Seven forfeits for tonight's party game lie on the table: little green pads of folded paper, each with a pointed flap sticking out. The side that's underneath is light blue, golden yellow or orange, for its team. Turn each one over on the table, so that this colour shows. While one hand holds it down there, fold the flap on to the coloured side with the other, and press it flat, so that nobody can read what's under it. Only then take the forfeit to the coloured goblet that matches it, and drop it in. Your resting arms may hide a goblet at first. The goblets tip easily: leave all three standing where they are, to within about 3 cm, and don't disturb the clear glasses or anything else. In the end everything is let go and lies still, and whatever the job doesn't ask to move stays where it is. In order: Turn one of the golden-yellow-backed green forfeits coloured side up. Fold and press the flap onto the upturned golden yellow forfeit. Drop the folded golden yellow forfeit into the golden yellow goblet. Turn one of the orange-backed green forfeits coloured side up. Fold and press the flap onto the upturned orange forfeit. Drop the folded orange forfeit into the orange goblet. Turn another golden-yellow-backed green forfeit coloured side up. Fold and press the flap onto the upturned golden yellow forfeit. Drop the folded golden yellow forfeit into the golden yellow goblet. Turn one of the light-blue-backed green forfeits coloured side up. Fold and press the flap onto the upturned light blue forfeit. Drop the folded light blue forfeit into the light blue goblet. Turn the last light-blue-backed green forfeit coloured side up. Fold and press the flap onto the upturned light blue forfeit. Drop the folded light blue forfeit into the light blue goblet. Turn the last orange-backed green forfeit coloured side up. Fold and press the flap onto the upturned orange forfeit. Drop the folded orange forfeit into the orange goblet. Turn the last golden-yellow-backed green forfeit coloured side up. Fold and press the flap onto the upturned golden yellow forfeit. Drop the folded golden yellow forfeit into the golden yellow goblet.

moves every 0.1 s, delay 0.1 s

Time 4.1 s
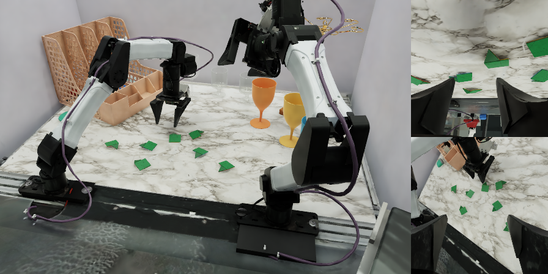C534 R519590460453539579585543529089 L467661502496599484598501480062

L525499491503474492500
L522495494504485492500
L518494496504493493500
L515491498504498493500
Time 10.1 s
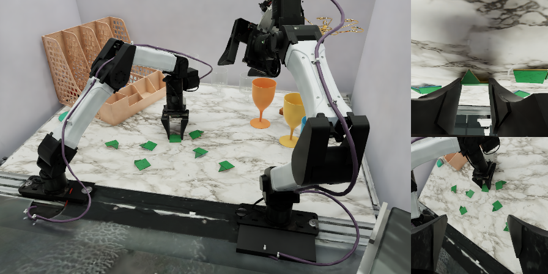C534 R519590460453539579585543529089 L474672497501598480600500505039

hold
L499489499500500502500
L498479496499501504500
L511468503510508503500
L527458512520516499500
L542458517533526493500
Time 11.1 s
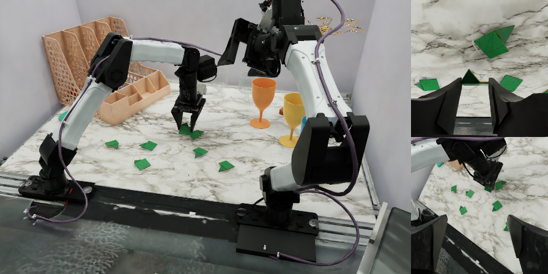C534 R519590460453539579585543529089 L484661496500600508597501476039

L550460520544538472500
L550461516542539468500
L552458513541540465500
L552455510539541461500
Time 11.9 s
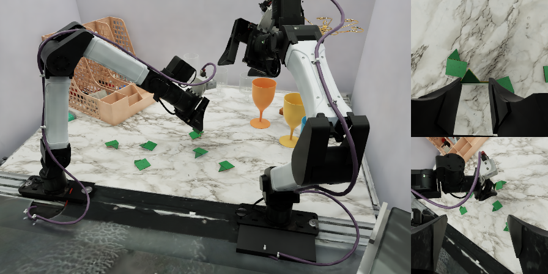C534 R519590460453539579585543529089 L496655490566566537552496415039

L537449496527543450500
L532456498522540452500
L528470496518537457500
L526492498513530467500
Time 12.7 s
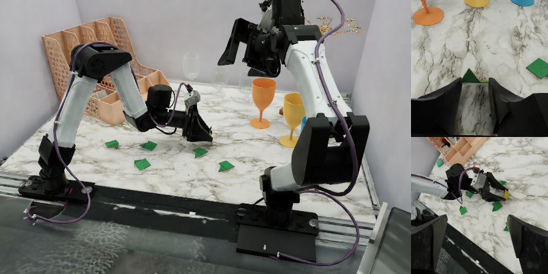C534 R519590460453539579585543529089 L505664489598518502503492400039

L512491506508504489500
L502494504507504491500
L496496503505504493500
L490496501504504494500
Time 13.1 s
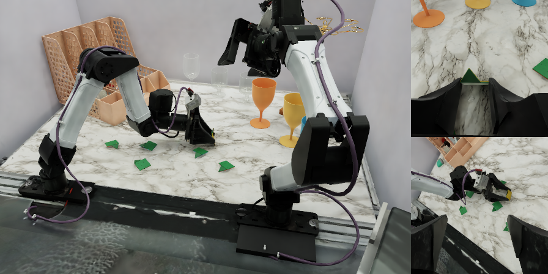C534 R519590460453539579585543529089 L507665490599514501502495400039

L485497501504504495500
L481498502503504496524
L480499502503503497524
L480498502501502499519
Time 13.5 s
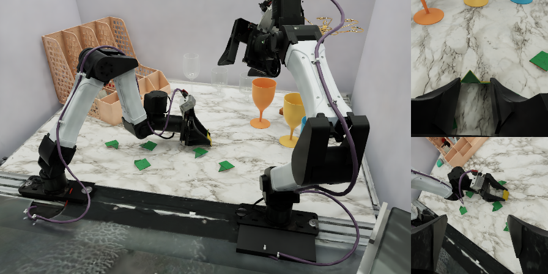C534 R519590460453539579585543529089 L502667489599513500501495400052

L482492502501502499500
L481489507497496505500
L478489511494490511500
R500498501501500500500 L475494512488479522500
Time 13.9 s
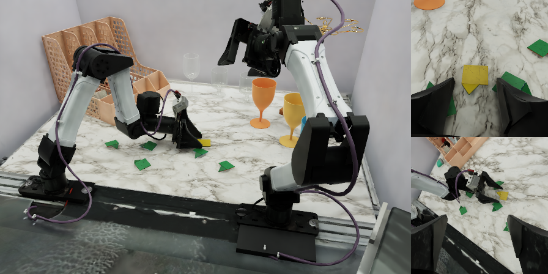C534 R519590460453539579585543529089 L496668489598517502503490401062

R501497503502501500500 L473500512485469530500
R495498509504497498500 L476503507481465533494
R488500515507493496500 L479506500476465533494
R479513525509479489466 L485506497472467529488
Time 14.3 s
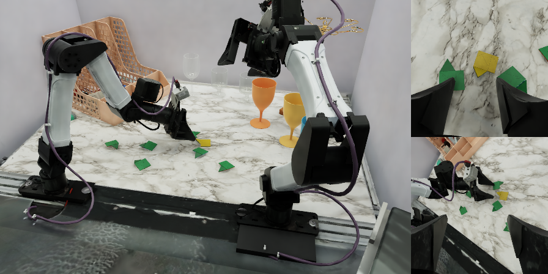C534 R519590461453539579585543530089 L488664491588542522532482407059

R473526532511466483466 L490499501471467524492
R472541538513456478460 L494492503470468519485
R471549539515450476462 L498488501469470514490
R472554537519448476460 L502486501467472509483
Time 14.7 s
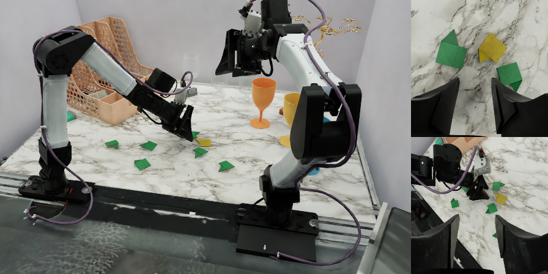C534 R512601471439546565579529553044 L485664489566569530563471428044

R475554535523448477465 L504488501466473505489
R475554535526450481483 L505494502465475502482
R475557536527453485494 L505500502464477499489
R474558533524460490500 L505501507465478495483
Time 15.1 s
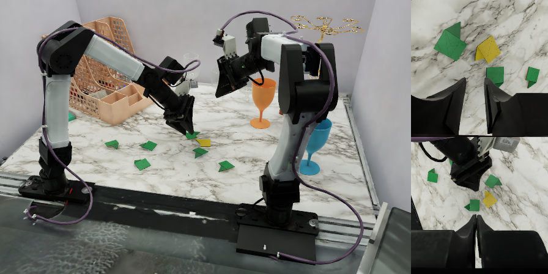C534 R507624482428557539552508585000 L486660489555580523579458456024

R476559531522466493500 L507498509467480491490
R480557523517476497500 L509496511472483488489
R483559515511483500500 L510496511476486486495
R487553506506489502500 L509498511482490486491
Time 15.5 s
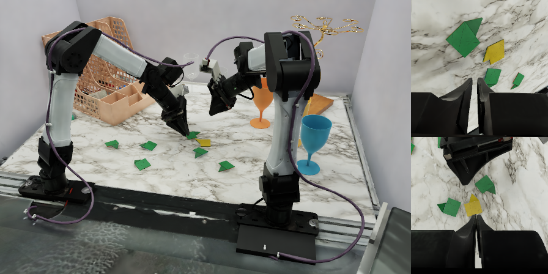C534 R503645491425561525526492596000 L484663491554584511584448488006

R488545503503493503500 L508499512486493486500
R490533497500495504500 L505504511492496489500
R491527492498496504500 L502510508495498492500
R492515491498496504500 L503509506497499495500
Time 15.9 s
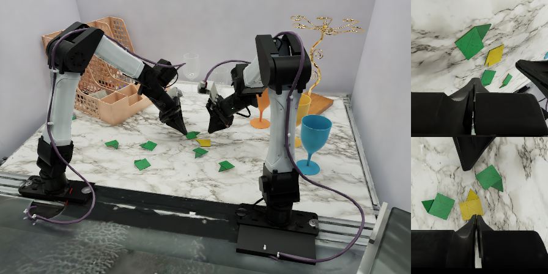C534 R502661492425562522522492597000 L483664493558581506581442504000

R492507492498496504500 L506505505498501495500
R491500494499496504500 L508500507500501494500
R491498494499496504500 L509498507500501494500
R492499494499496504500 L509498508501501494500
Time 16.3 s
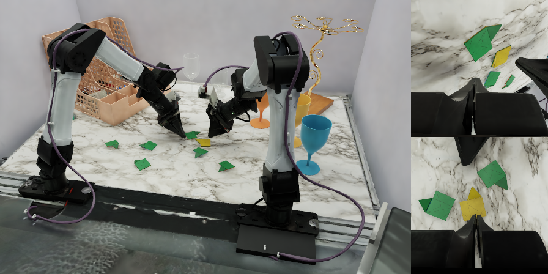C534 R502664491425563522522493597000 L482666493558582504581442506000

R492499493499496504500 L508499507500501495500
R493499494499497504500 L507499507500501495500
R495500495499498503500 L506498506500501496500
R497501496 L505495505501501497500
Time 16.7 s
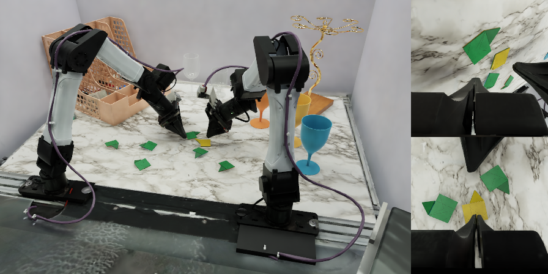C534 R501663491423561520520493598000 L483667493560580503580440506000

R499501498 L505494504
L504494504
L503495503
L501498501
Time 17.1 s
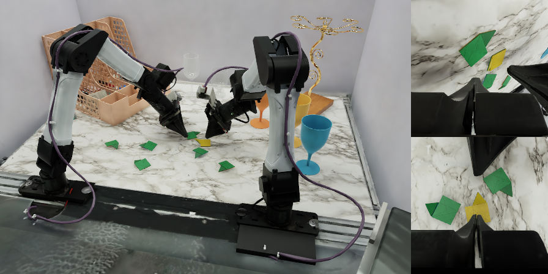C534 R500664490422560519519494598000 L484666494562579503578438506000

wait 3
R499507499498500499500 L500505496499500502500
R498513498496499499500 L501510493498501503500
R498517498495499498500 L502515491497502503500
R498517499495499498500 L501518491497501504500
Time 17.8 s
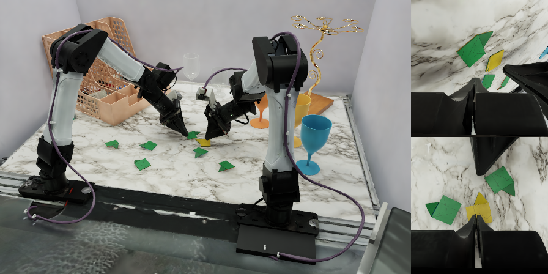C534 R500666489422560517518496598000 L484666495562578503578438506000

R499512502496500499500 L502520492496501504500
R500508505 L503519493497501504500
R502508504498501499500 L505515495498501503500
R503510503497501498500 L506512497499502502500
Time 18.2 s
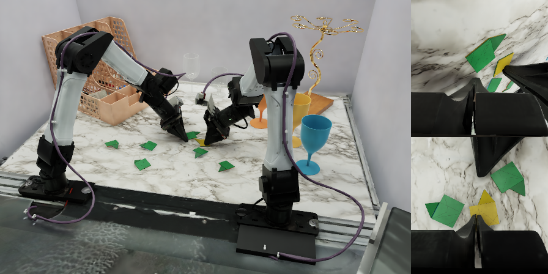C534 R499670488422561514517500598000 L484671493560580500580440507000

R506510501497502497500 L508510498
R508510500497502496500 L510510498
R508509500497502496500 L511510498501502502500
R508508500497502496500 L511509498501502502500
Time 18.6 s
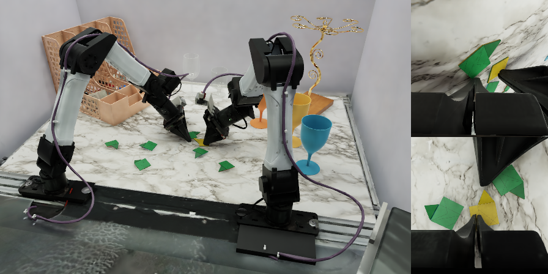C534 R498670489421559513517500599000 L487671494561579499579439506000

R508508499497502496500 L511507498501502502500
R508508499497502496500 L511504499502502501500
R508508500497502496500 L511501498503502501500
R508508499497502496500 L511496497503502500500
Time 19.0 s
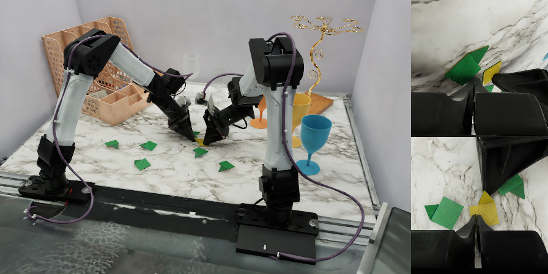C534 R498670489421559513517500599000 L491671494562579499578438504000

R507508499497502496500 L513494498504503499500
R507508499497502496500 L514492498504503499500
R507508499497502496500 L511494499503502500500
R508508499497502496500 L507498498
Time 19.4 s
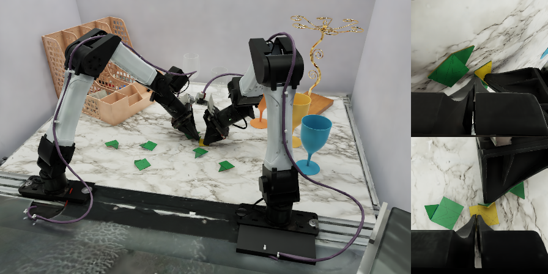C534 R498670489421559513517500599000 L494669494564577499577436500000

R508508499497502496500 L502502497
R508508499497502496500 L499505497
R507508499497502496500 L499505497
R507508499497502496500 L499505497
R507508499497502496500 L499505497
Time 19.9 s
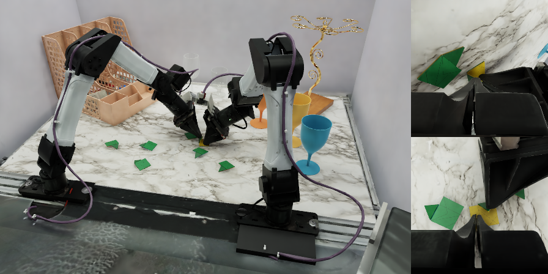C534 R498670489421559513517500599000 L496667495564577500577436499000

R507508499497502496500 L502505497500501502500
R506508499497502496500 L505504497500502501500
R506508499497502496500 L504504498
R506508499497502496500 L505504498
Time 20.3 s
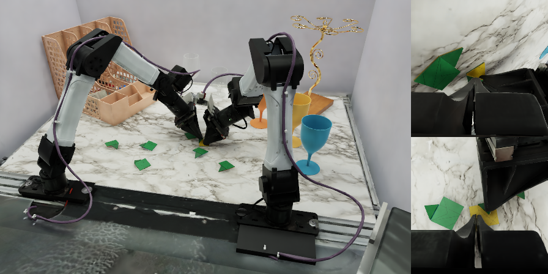C534 R498670489421559513517501599000 L497668494563577500577437498000

R506508499497502496500 L504505499
R506508499497502496500 L504505499
R506508499497502496500 L503507500500501501500
R506508499497502496500 L503507500
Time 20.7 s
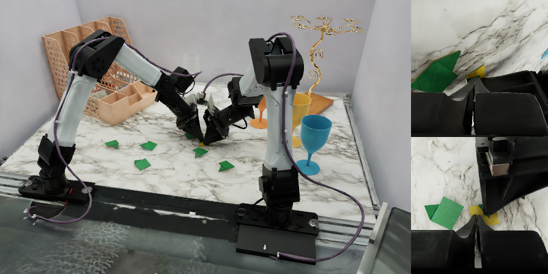C534 R498670489421559513517501599000 L498670493563578499578437497000

R506508499497502496500 L502506501
R506508499497502496500 L500506500
R506508499497502496500 L500506500
R506508499497502496500 L500506500
R506508499497502496500 L500506500
R506508499497502496500 L499506500
R506508499497502496500 L499506500
R506508499497502496500 L499506500
R506508499497502496500 L499506500
R506508499497502496500 L499505499
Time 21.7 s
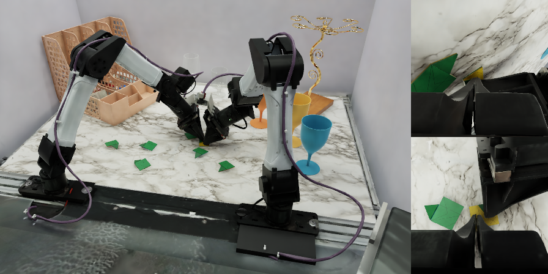C534 R498670489421559513517501599000 L499670494563577499577437497000

R506508499497502496500 L498505499
R506508499497502496500 L498505500
R507502495498502496500 L496499500
R508497493498502495500 L494494500501499500500
R512491490496501491500 L483489499
R515485487494501486500 L471485498501498500500
R516484490496497475514 L452481492500499500500
R514484497499493467508 L436478487500501501500
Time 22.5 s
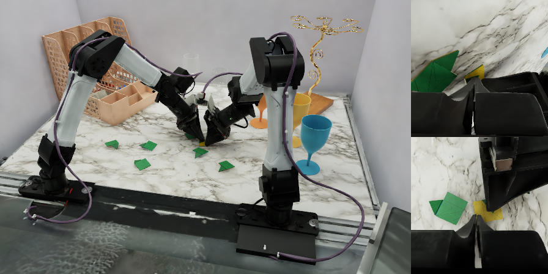C534 R501670486425565510517504598000 L496670492563577499577437497000

R505482507504489467531 L426473487500503500500
R501485510506489470521 L425467486501505498500
R501494508504491475540 L432467484501506496500
R502501506503494479523 L439470483500507496500
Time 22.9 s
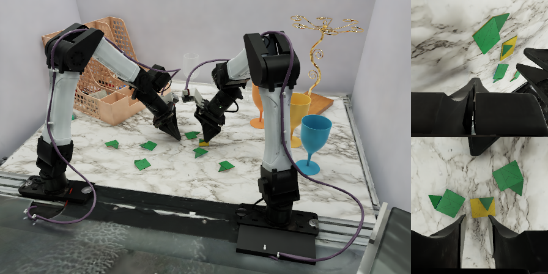C534 R499665489443582507508497600034 L476666491560580500580440498000

R501501505503495485526 L450475483499505496500
R498498507504496490510 L458480484498504497500
R498494507504498495507 L468483486498502497500
R498491508504499498500 L476484489498500496500
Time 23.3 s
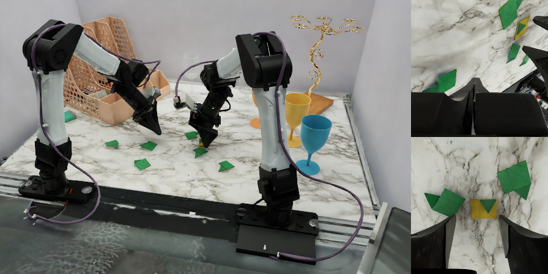C534 R499668488455589504502497600062 L461661490561579500579439495000

R498491507503499499500 L485485490499500496500
R498490507503499499500 L491487489498501496500
R498490507503499499500 L495488489498501496500
R498490507504499500500 L496488490498501496500
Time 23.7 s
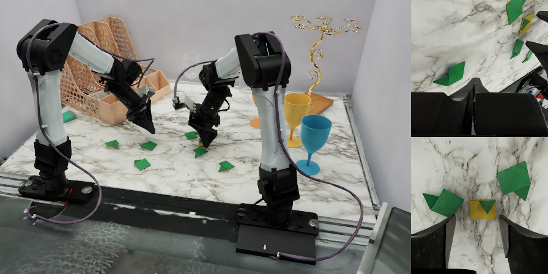C534 R499668489456590503501497600062 L457660490561579501579439495000

R498491506504499500500 L496489490498501496500
R498491506503499500500 L496488490498501496500
R498492505 L497490492499500496500
R499493504 L498493494
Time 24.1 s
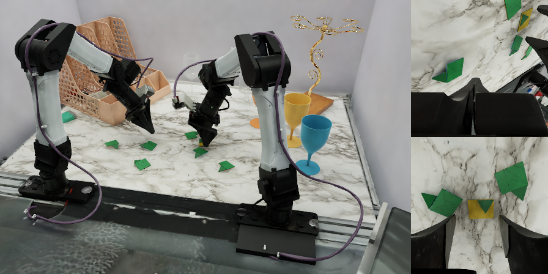C534 R499667490457590504501495600062 L457658488562578500578438495000

R500497501 L499497497
R501498499
R501498499
R501498499 L500502501
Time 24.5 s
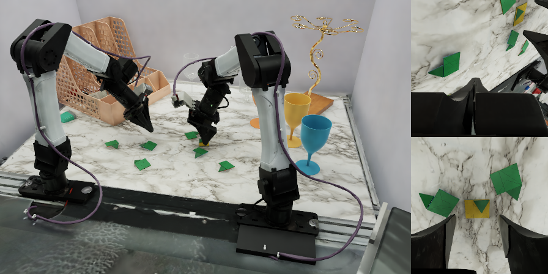C534 R498666491456590505500494600062 L456656487564577499577436495000

R500498499 L500502501
L500502501
L500502501
L500502501
L500502501
hold
L500502501
hold
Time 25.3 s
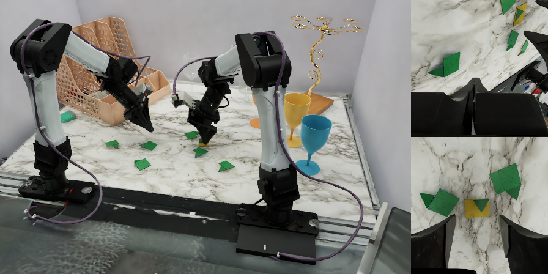C534 R498665491456590506500494600062 L456656487564577499577436495000

R500502499
R501502499
R501502499
R501502499
R501502499
R500502499
R500502499
